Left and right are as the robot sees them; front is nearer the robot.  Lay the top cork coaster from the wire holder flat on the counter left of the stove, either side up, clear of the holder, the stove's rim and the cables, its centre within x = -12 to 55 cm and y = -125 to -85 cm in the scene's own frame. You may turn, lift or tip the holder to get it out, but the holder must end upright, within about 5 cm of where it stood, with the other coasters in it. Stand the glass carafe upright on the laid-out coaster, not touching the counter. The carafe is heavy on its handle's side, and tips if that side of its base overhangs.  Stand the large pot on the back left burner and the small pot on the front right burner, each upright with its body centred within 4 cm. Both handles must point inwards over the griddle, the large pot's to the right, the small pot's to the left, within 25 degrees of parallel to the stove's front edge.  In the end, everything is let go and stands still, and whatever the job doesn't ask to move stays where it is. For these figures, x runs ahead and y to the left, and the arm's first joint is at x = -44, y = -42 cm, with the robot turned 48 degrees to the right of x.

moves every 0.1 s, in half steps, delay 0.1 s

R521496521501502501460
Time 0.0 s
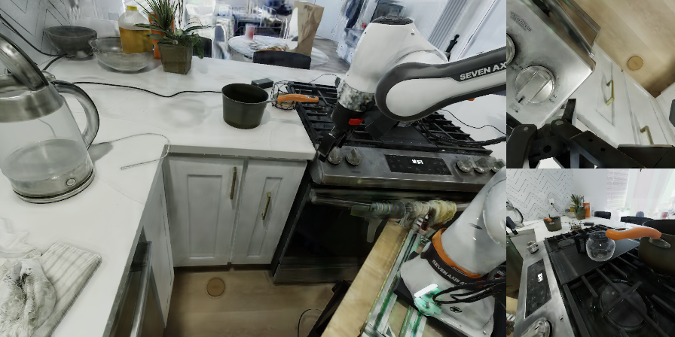C539 R569602398503599513432511428084e655493320

R542490542503504503460
R544490544503504503463
R557486557506504503473
R564482564506502503483
R572478569508502503493
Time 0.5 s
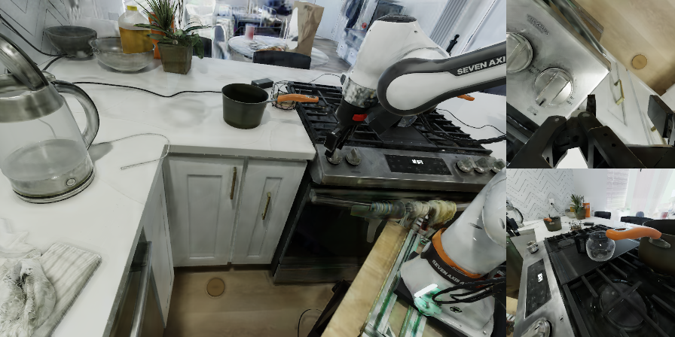C539 R575601404503599512429511430047e656493320

R559480557507502504500
R561480558507502504500
R562480559508502506500
R571480568510502504500
R559484557508500503500
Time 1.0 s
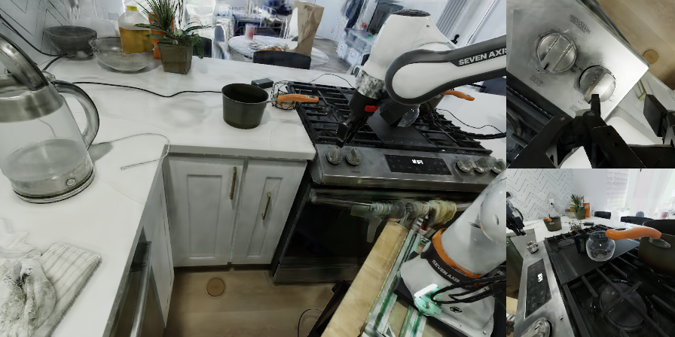C539 R585598415502599514426511433043e657493319

R561482558508500503500
R561482561508500503500
R568478571510502504500
R557480559508502503500
R559476562508502503500
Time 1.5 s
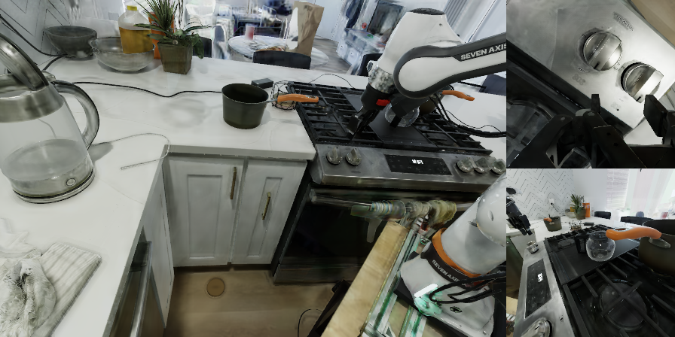C539 R597596426500599517424511436043e658493319

R561476566508502503500
R567474575508502503500
R557480565507502501500
R557482568506502500500
R558484572506502500500
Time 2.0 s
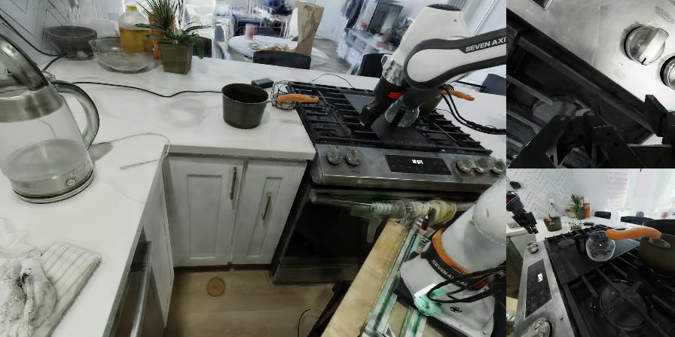C539 R607593435498598520421511439043e658493319

R567482581508502500500
R557486571507502499500
R561486572507502499500
R561484575506502500500
R569482583506502500500
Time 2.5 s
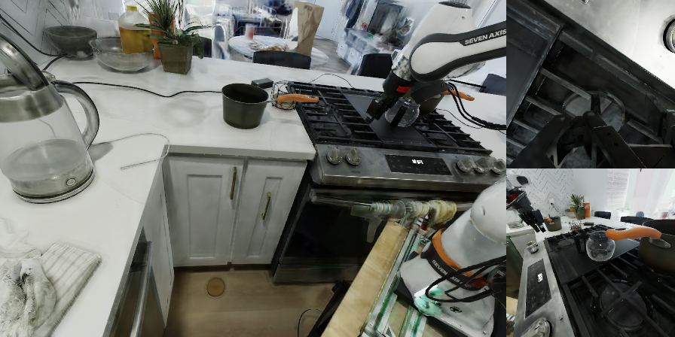C539 R616591445497597522419511442043e657493322

R558484569506502500500
R559484571506502500500
R559484574506502500500
R567482581507502501500
R555486569506502500500
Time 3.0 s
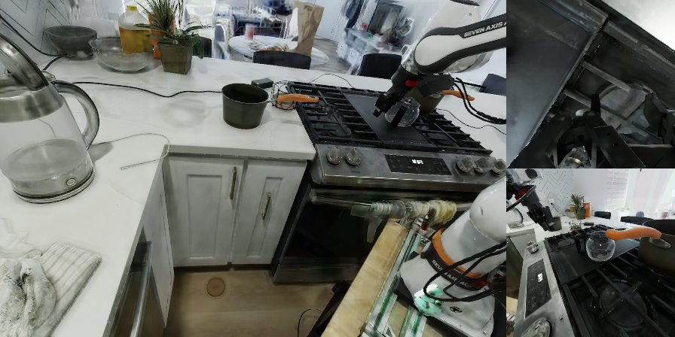C539 R627588456497597525418512445043e655492328

R557486571504504501500
R557486574506504503500
R562482582506504503500
R554486571506502503500
R555486572506502503500
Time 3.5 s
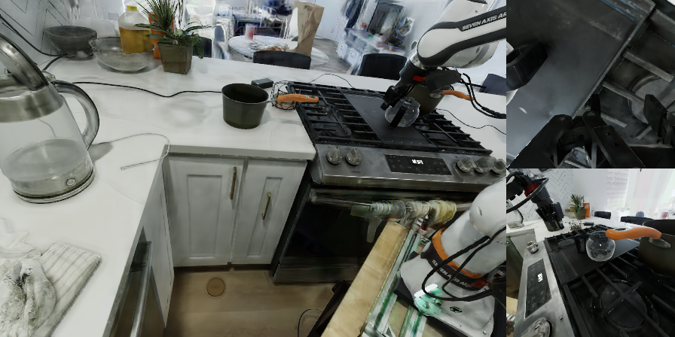C539 R639585467497596527415513448043e654491335

R558486575506504503500
R565482582506504503500
R555484569506502500500
R557484574506502500500
R558484578507504501500
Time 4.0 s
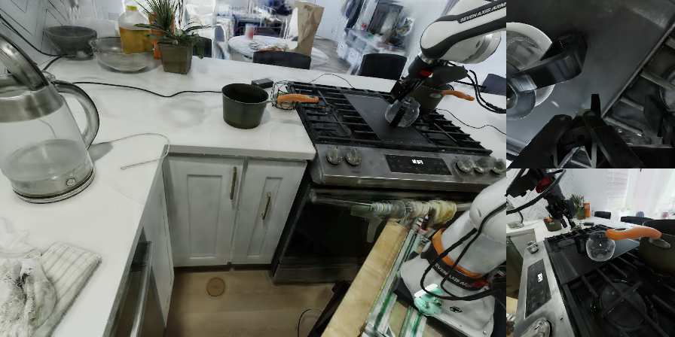C539 R649583477497595530414512451043e651491343

R567482583507504501500
R557486571506502500500
R559486574506502500500
R561486578506504500500
R569482583507504501500
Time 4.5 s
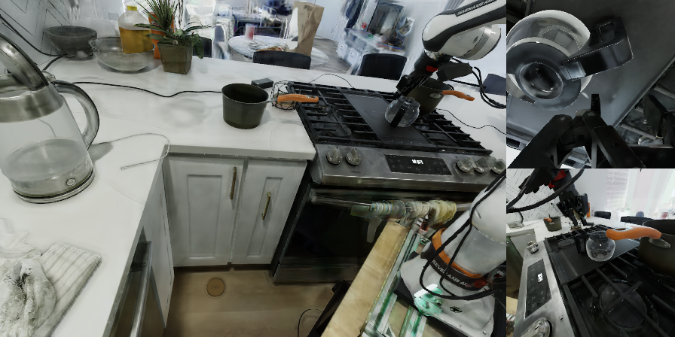C539 R658581488496594533412512455043e648492351

R559486571
R561486572504502499500
R562486574503502500500
R568482579503504500500
R557486565
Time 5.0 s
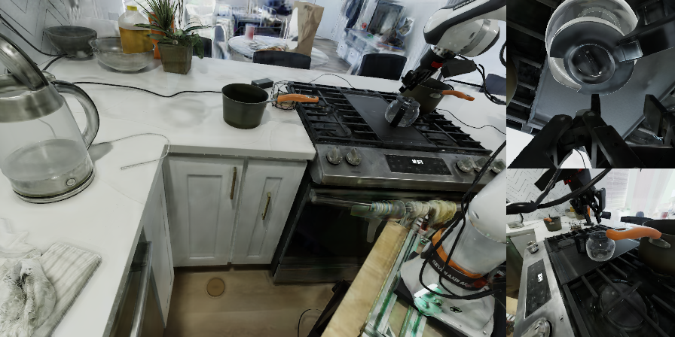C539 R668579498496593536410513458043e645494360

R558486566500502500500
R559486571501502501500
R568482576503502503500
R558486564
R559486568503502500500
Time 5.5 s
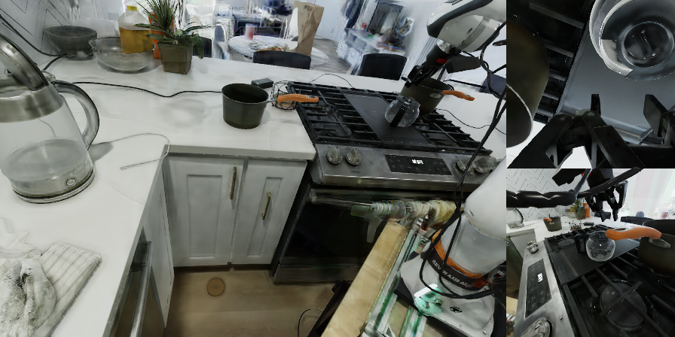C539 R679576509497592539408513462043e642498371

R555486569
R552486569501500501500
R550486566501500501500
R535492552
R528492545
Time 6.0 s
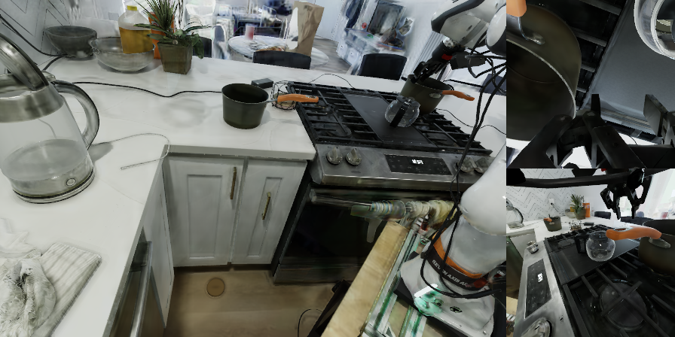C539 R689574519498591540407514466043e643504382

R521492541501498501500
R520490537
R518490533
R517492528501498504500
R516492527
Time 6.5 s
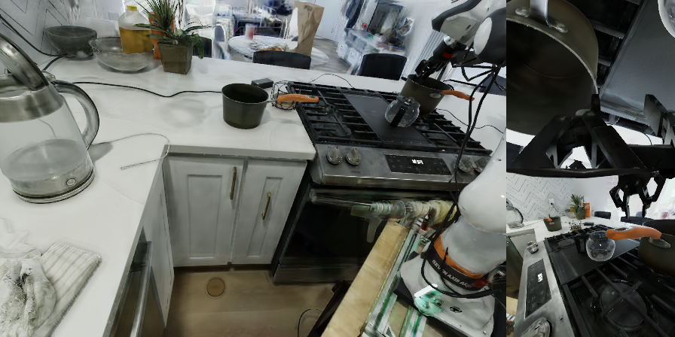C539 R694573524499591541407514467043e644509388

R514494525
R513494524
R510494521
R506494517
R503496514
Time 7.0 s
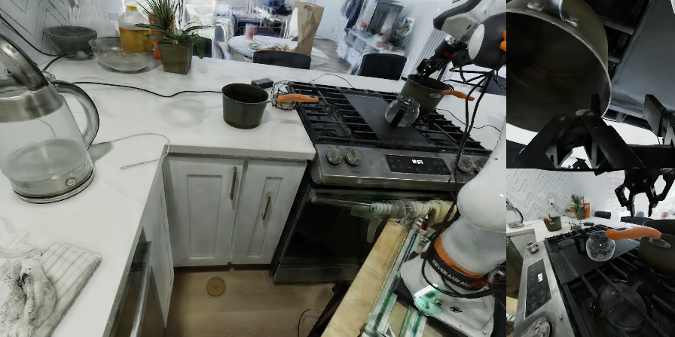C539 R696573526499591541406514468043e645511390

R500496511
R499496510
R499496507
R499496507
R500496506
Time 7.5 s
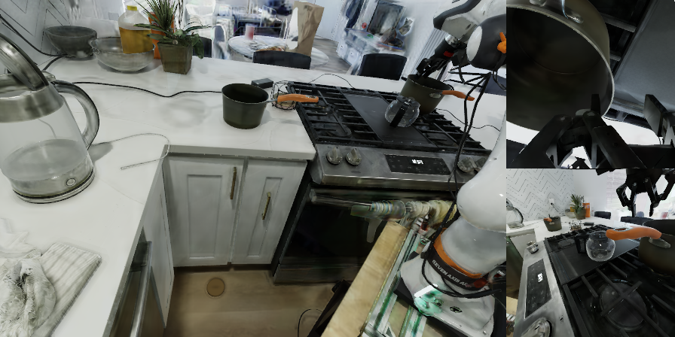C539 R696573527499591541406514467043e646512391

R501498504
hold
hold
hold
hold
